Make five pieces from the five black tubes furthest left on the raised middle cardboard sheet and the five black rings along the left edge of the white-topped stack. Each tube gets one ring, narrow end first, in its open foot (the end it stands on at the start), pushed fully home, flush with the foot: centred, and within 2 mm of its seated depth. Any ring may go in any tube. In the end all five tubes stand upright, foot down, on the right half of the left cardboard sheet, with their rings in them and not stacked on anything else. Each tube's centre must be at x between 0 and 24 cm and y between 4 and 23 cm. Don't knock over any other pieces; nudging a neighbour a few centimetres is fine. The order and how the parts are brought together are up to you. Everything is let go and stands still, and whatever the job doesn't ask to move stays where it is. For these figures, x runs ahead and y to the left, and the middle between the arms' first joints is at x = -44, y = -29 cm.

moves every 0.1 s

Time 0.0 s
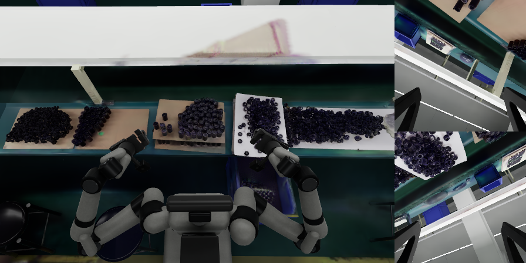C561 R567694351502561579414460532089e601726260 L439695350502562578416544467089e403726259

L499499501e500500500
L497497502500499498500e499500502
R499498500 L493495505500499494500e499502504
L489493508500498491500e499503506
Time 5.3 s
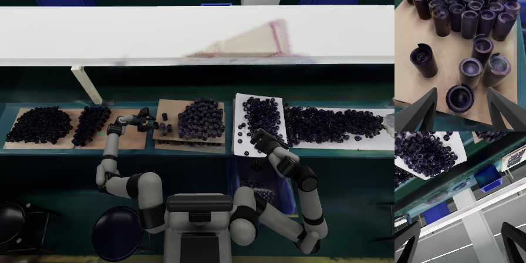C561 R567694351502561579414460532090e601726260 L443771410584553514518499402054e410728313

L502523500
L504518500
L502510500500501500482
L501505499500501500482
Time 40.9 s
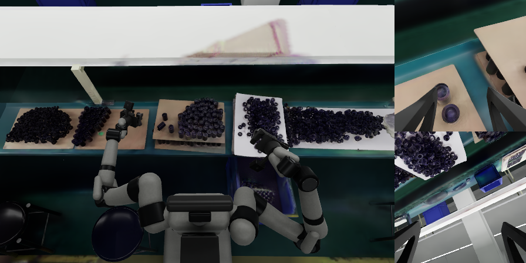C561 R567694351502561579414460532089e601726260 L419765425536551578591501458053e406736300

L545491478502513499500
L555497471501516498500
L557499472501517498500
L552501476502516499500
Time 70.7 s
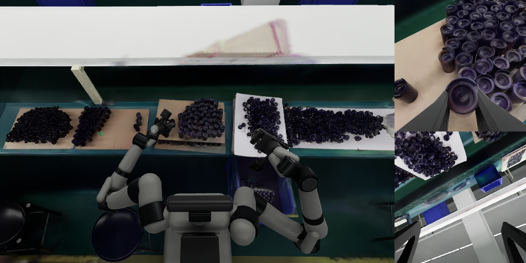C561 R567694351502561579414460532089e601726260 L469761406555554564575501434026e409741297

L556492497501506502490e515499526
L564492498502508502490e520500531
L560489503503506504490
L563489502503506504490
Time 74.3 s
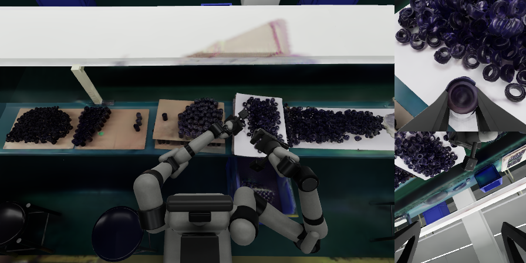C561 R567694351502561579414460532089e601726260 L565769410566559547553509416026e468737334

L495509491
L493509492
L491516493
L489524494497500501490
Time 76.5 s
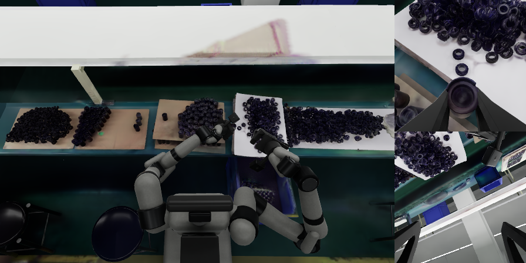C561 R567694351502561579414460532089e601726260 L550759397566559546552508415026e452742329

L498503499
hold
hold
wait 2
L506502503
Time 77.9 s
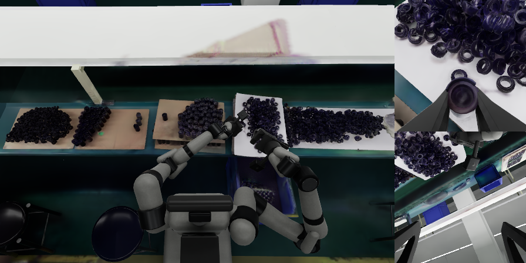C561 R567694351502561579414460532089e601726260 L563768407565560546553507416026e466738333

L501514499
L501514497
L499517497
L495522496
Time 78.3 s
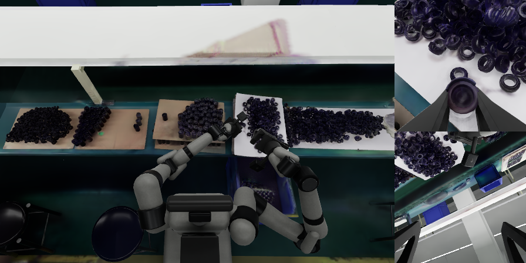C561 R567694351502561579414460532089e601726260 L563771407566559546553507415026e466739332

L494521495
L495518495
L496517495
L498511496498501503490
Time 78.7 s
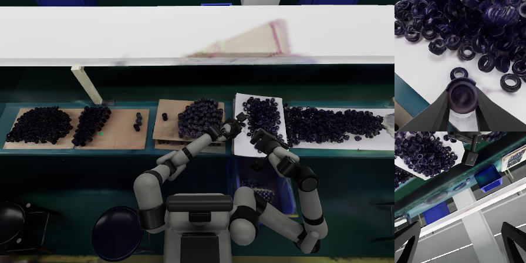C561 R567694351502561579414460532089e601726260 L563772407567557547553508415026e465740332

L499506496498501503490
L501491496498500503490
L503476497
L495472494
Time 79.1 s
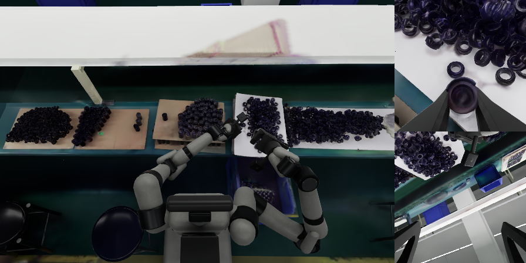C561 R567694351502561579414460532089e601726260 L563769404565561545552507415026e464740332

L487471491
L474483484
L462497482
L470501486
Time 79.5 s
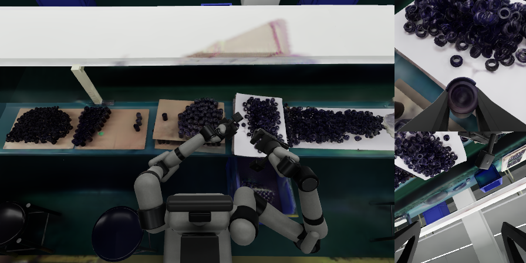C561 R567694351502561579414460532089e601726260 L555760399566559546552508415026e456741330

L481503490
L491501496
L498498499
hold
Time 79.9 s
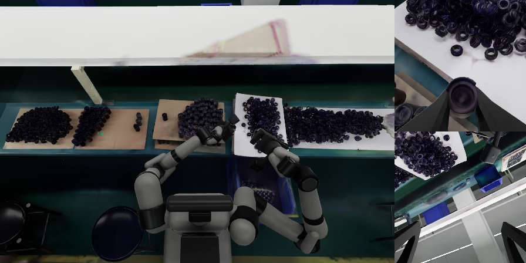C561 R567694351502561579414460532089e601726260 L550761396566560546552508415026e452743329

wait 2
L493499501
L486499502
L468497503
L455497502
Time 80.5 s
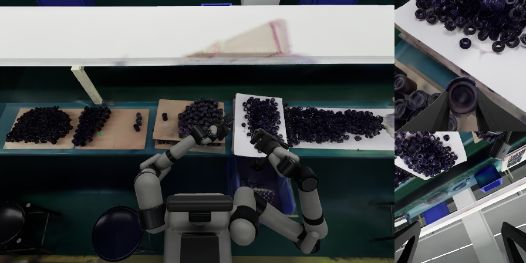C561 R567694351502561579414460532089e601726260 L541760398565560547553508416026e445742326

L441499505500497499490
L436502504500494498490
L436504502499492498490
L436505501499492498490
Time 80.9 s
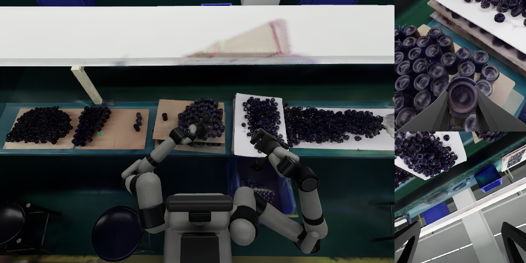C561 R567694351502561579414460532089e601726260 L514759401561558554562507422026e427742317

L437503501499492497490
L436504501499491497490
L438504501499492498490
L439505500499492498490
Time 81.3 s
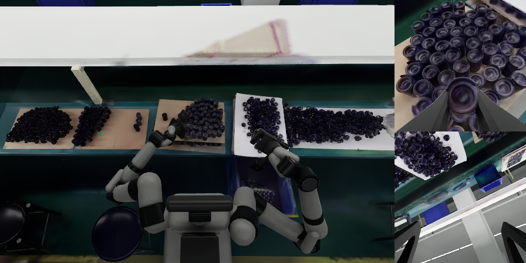C561 R567694351502561579414460532089e601726260 L486759403554556563573505432026e414741305

L439504501500492497490
L439505500499492497490
L440506500499492497490e478486473
L441504501499492497490e481486475
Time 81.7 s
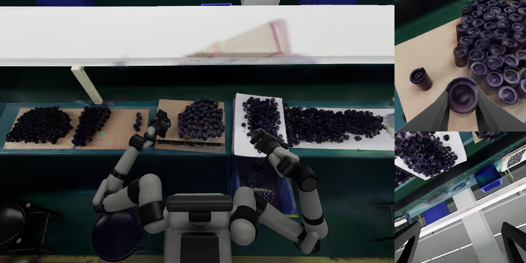C561 R567694351502561579414460532089e601726260 L459758405547553571582503443026e405738293

L438509502499492498490
L437513502499492498490
L442524500498492498490
L444529500499493498490
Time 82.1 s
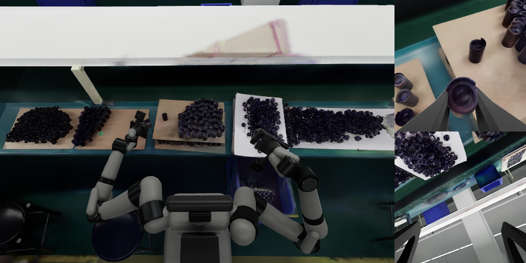C561 R567694351502561579414460532089e601726260 L433763406538552576589501455026e402737285

L447534500499493499490
L446538500499493500490
L464541501500496500490
L481548501
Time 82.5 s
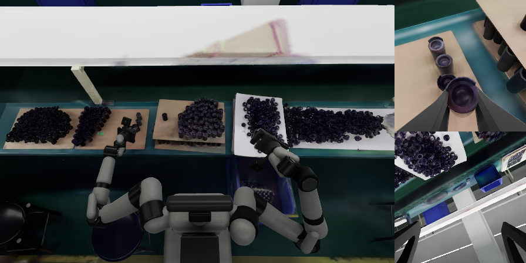C561 R567694351502561579414460532089e601726260 L413780406530554579593501464026e403738282

L499543500
L501530501
L503511505503501499490
L502509503
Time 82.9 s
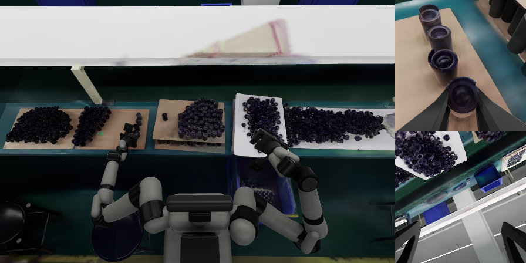C561 R567694351502561579414460532089e601726260 L412791406530553579593501464026e405742283

L504507500
L504506499
L504503499499501499529
L504503499499501499529
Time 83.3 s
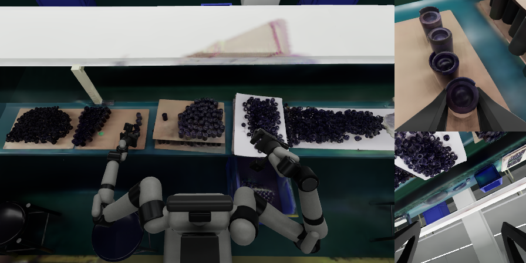C561 R567694351502561579414460532089e601726260 L412791407530552580593501464038e406742284

L504502500500501499525
L504501500500501499507
L503500500
L502500500
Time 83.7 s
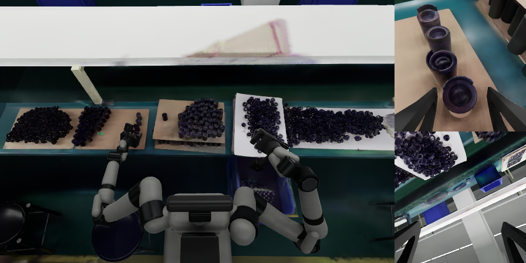C561 R567694351502561579414460532089e601726260 L413792407531552579593500463053e406743284

L502499500
hold
hold
hold
L500493499
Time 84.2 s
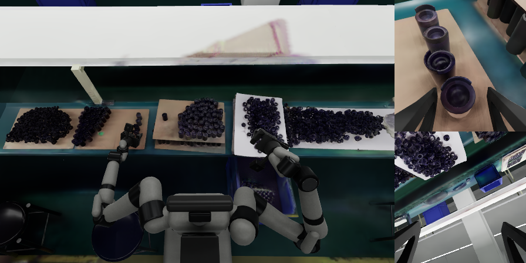C561 R567694351502561579414460532089e601726260 L413792407532552579593500463053e406742283

L500487498
L499472495
L497460493
L509464501500502501500
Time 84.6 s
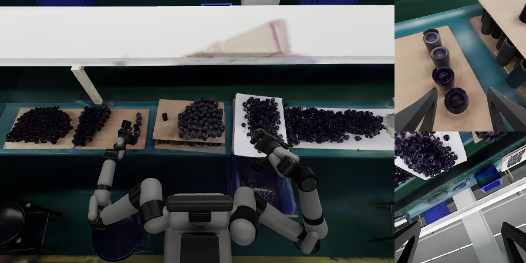C561 R567694351502561579414460532089e601726260 L413781405533551579593500462053e403740281

L522475508499505501500
L541480518498508500500
L548474528500509501500
L550465535503510502500
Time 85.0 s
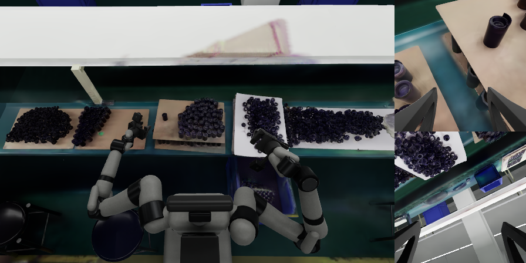C561 R567694351502561579414460532089e601726260 L429774410542554573587497452053e403736289

L549467536503509501500
L547478532502510500500
L546484529502511499500
L530489521501507500500
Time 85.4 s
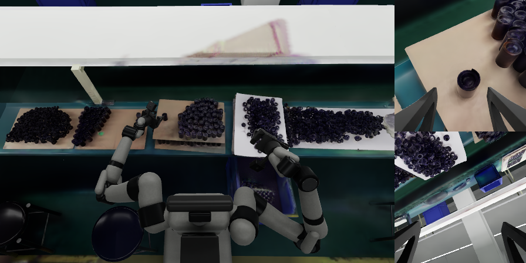C561 R567694351502561579414460532089e601726260 L448767422552553567579499439053e408734304

L520491514501505500500
L507496507
L501498503
hold
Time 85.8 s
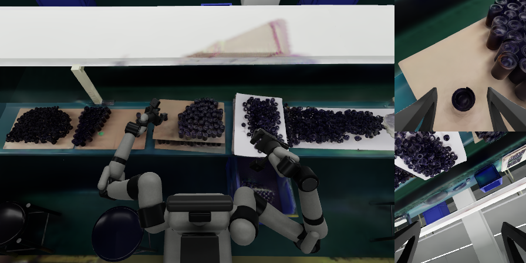C561 R567694351502561579414460532089e601726260 L453765426555553565577500436053e410734309

hold
L502506501
L504513502
L505522501
L503527501
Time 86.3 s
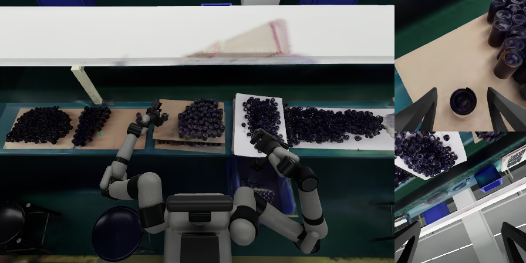C561 R567694351502561579414460532089e601726260 L454769427554553565577500436053e412735309

L501525500
L501523498
L501510500500500499483
L501503500500500500483
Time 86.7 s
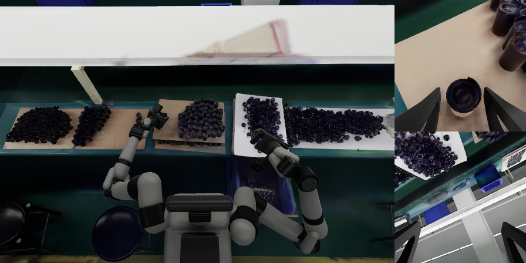C561 R567694351502561579414460532089e601726260 L455777427554553565577500436041e414738309

L500500500500500500490
hold
hold
hold
L500500500500500500464
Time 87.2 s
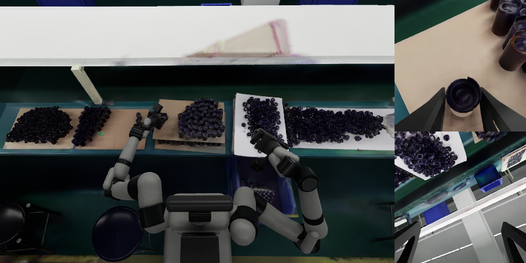C561 R567694351502561579414460532089e601726260 L455777427554553565577500436032e414738309

L500500500500500500464
L500500500500500500473
L500500500500500500473
L500500500500500500473
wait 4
L500492500
L500485500
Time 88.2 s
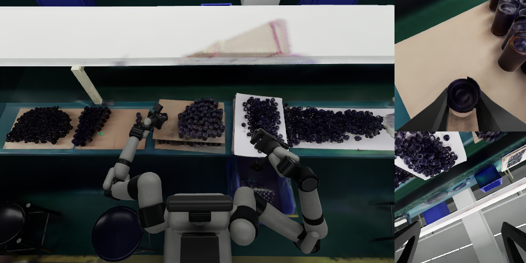C561 R567694351502561579414460532089e601726260 L456777426555553565576500435027e413737309

L500467500
L497453501
L506454501502500502490
L519468498502501502490
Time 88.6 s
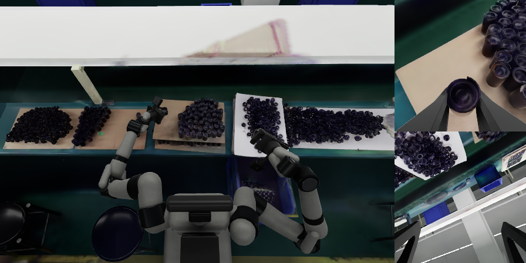C561 R567694351502561579414460532089e601726260 L458760426555553565576501435027e412733311

L542488490500503502490
L556500486499504502490
L568498485500506502490
L566495487501506503490
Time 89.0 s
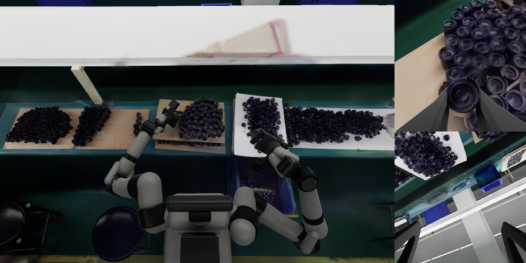C561 R567694351502561579414460532089e601726260 L478762420558556559571500430027e415735313

L565491489503506502490
L566493488502506502490
L566495487501505503490
L567493489501505502490
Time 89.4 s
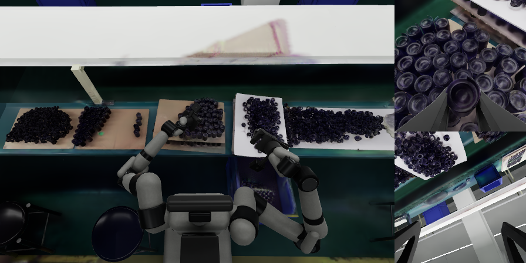C561 R567694351502561579414460532089e601726260 L506761414562557554564503423027e426739320

L566494489501505502490
L566496489501505503490
L567496488502506502490
L566495488502505502490
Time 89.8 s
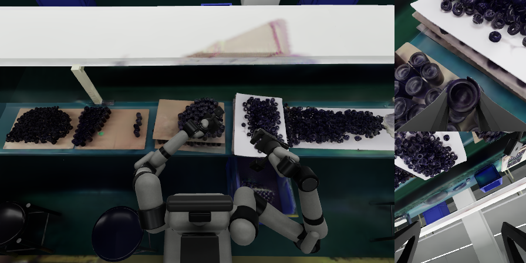C561 R567694351502561579414460532089e601726260 L537762407565560548556505417027e444740329

L560502489501503502490
L555507490
L537508495
L523503498
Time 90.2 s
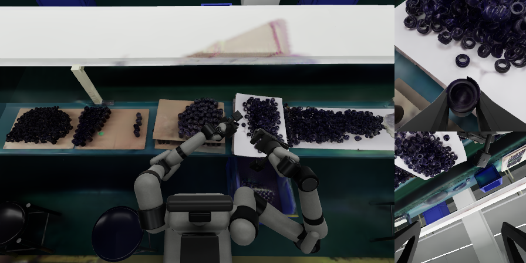C561 R567694351502561579414460532089e601726260 L556764403565561546553507416027e458740332

L509502501
L501501502
L499499502
L499498502
L499498502
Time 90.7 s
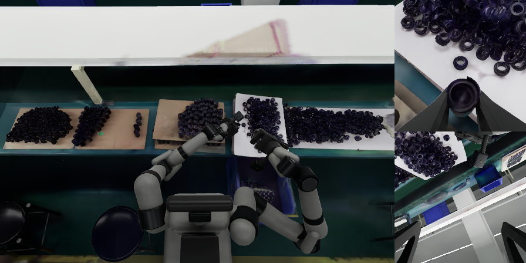C561 R567694351502561579414460532089e601726260 L557765403565561546554507416027e460740332

L499499502
hold
hold
hold
L505499504
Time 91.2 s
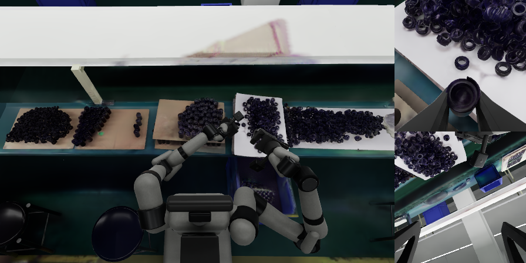C561 R567694351502561579414460532089e601726260 L557765403564561547554507416027e461740332

L510500507
L521501512
L529500516
L531497515
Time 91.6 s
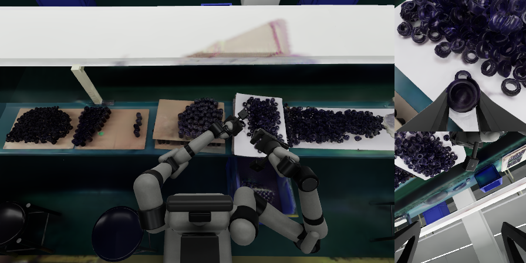C561 R567694351502561579414460532089e601726260 L565768409563561548555508417027e469737334

L529496514
L517502508
L507507502
L501511500
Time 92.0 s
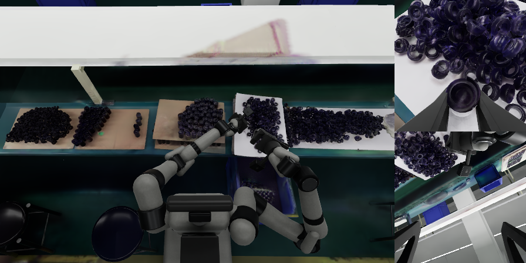C561 R567694351502561579414460532089e601726260 L570769412564560548555508417027e475733335

L498515499
L498514498
L496516497
L494519495
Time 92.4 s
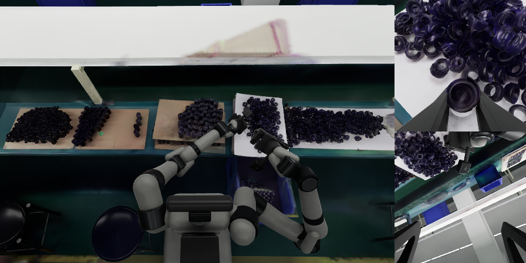C561 R567694351502561579414460532089e601726260 L571771412565558549555508417027e475734334

L493521495
L493517497
L495513497
L497506498
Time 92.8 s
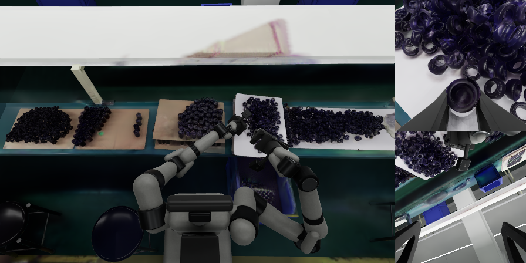C561 R567694351502561579414460532089e601726260 L570773412565558549555508417027e475735334

L498501499
L501485499
L503472497
L493471493
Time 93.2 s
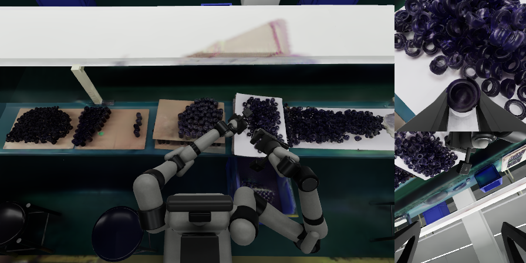C561 R567694351502561579414460532089e601726260 L570767411565560548554508416027e474735335

L484475488
L468491483
L459503479
L468506483
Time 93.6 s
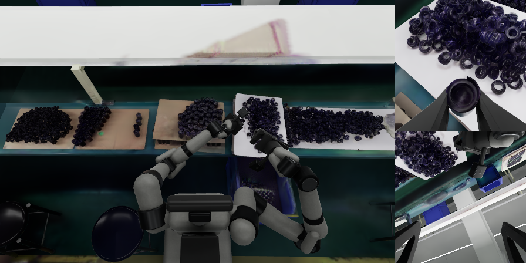C561 R567694351502561579414460532089e601726260 L562758405565558548554508417027e464738333

L478507489
L489506494
L496503497
L497504498
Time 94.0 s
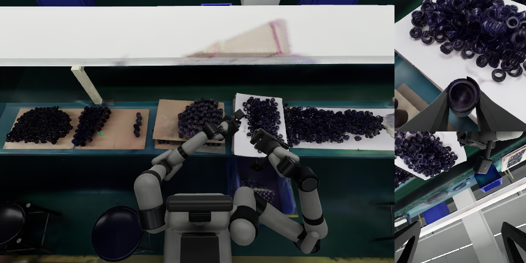C561 R567694351502561579414460532089e601726260 L557759403565559549555508417027e460740332

L497504498
L497504498
L499503499
hold
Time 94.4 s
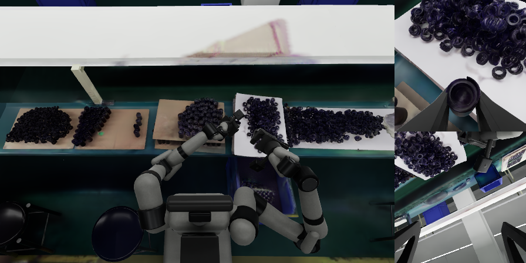C561 R567694351502561579414460532089e601726260 L557760403564559548555508417027e459740332

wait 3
L492500499
L485499499
L466499499
L450498499
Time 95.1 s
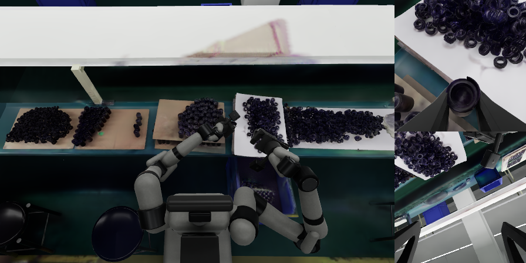C561 R567694351502561579414460532089e601726260 L548759401565559548554508416027e452741329

L435501500500495499490
L431504498500491498490
L430506495499490498490
L428506497499489499490
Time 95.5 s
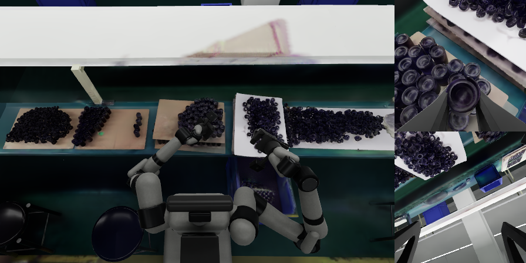C561 R567694351502561579414460532089e601726260 L521758400561557555564506423027e433745319

L429505497500489499490e464512462
L431505495500489498490e467510460
L433506493499491498490
L433506493499491498490
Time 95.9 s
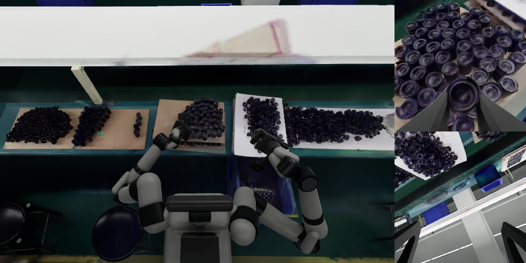C561 R567694351502561579414460532089e601726260 L490759400552555565576505435027e419748304

L434503494500491497490
L437505493499491497490
L437507493499491497490
L437506493500492497490e482493464
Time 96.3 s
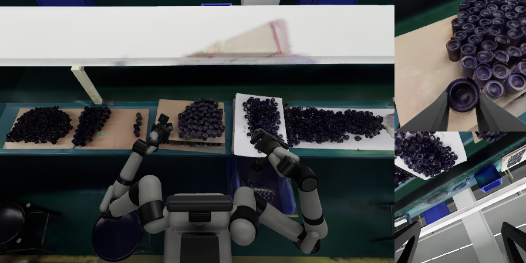C561 R567694351502561579414460532089e601726260 L465759399544553572585502447027e411747290

L439514493499493498490e484490466
L439520495499494499490
L438526496498495499490
L438527496499495499490
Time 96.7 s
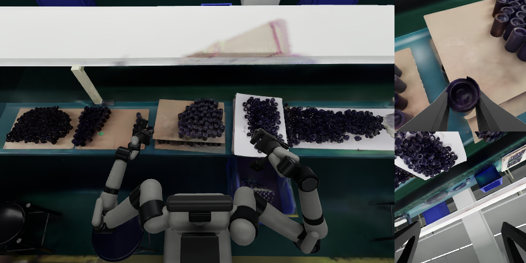C561 R567694351502561579414460532089e601726260 L436766397537552577590500457026e406744277

L439527497500495499490
L440528497500494500490
L458536498499496500490
L475542499
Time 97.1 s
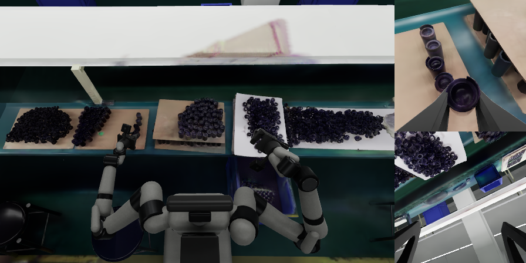C561 R567694351502561579414460532089e601726260 L414779396531553579593499464026e407745272

L493541499
L496531500
L500518502
L499509503
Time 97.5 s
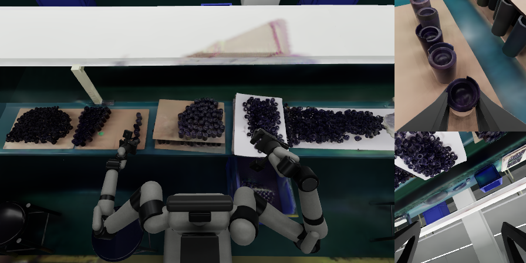C561 R567694351502561579414460532089e601726260 L413791396532553579593499463026e407746272

L500506501
L500503500
L500502500500500500529
L501501500500500500529
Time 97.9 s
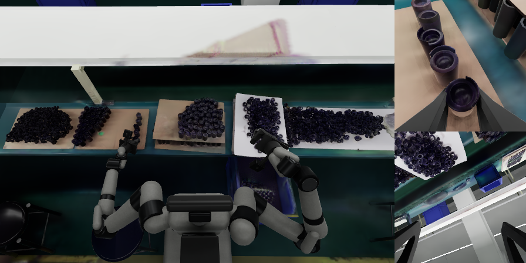C561 R567694351502561579414460532089e601726260 L413791397531552579593500463029e408746273

L500501500500500500525
L499499500500500500507
hold
hold
L499492499
